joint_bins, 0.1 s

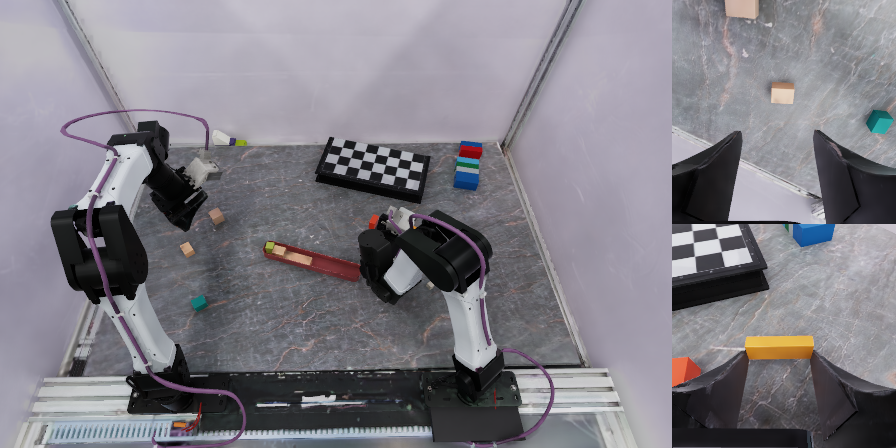R joints 37 120 37 66 71 16, 386 -210 47, 81 -57 -10, -57 -82 -1, 55. L joints 6 110 96 -68 11 56, 376 341 130, 16 -19 -97, -77 -64 -1, 59. Camera -189 -17 906, 57 -1 -82, -2 -100 0

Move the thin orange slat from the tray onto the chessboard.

128 130 128 130 128 128 137 128 128 128 128 128 128 179
